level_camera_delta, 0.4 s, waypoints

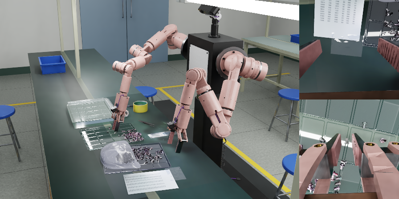R -188 805 1750, -24 96 -16, -57 0 82, 18. L 102 716 1346, -23 97 -10, -34 2 94, 81. Camera 837, 0 34 94, 100 0 0

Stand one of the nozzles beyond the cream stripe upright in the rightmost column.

R501515500499500501501
